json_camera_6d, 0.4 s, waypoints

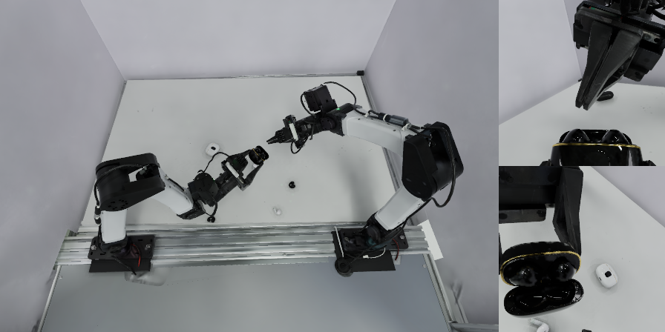R 71 -79 822, -88 33 35, -36 -93 -3, 4. L 13 -21 815, 74 -63 22, 67 73 -16, 54. Camera 876, -2 -49 -87
{"right": {"position": [0.071, -0.079, 0.822], "rotation": [-0.315, 0.154, -0.937, -0.360, -0.933, -0.033], "gripper": 0.004}, "left": {"position": [0.013, -0.021, 0.815], "rotation": [0.058, -0.269, -0.961, 0.667, 0.727, -0.163], "gripper": 0.054}}

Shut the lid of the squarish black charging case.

{"right": {"position": [0.079, -0.073, 0.840], "rotation": [-0.243, 0.057, -0.968, -0.333, -0.943, 0.028], "gripper": 0.002}, "left": {"position": [0.013, -0.021, 0.815], "rotation": [0.058, -0.269, -0.961, 0.667, 0.727, -0.163], "gripper": 0.043}}
